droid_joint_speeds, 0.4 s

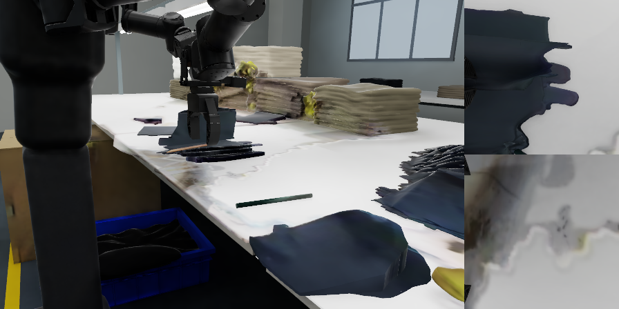R joints 79 -131 -65 -128 -168 10 -70, 315 -124 90, 0 0 -100, 0 -100 0, 94. L joints 70 127 68 -105 153 31 63, 504 206 164, 35 1 -94, 1 -100 -1, 9. Camera -81 -972 300, 48 84 -24, 87 -49 1

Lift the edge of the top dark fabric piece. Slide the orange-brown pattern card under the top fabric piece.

[0.00, 0.00, 0.00, 0.00, 0.00, 0.00, 0.00, 0.00, 0.45, 0.55, -0.07, -0.05, -0.20, -0.77, -0.02, 1.00]
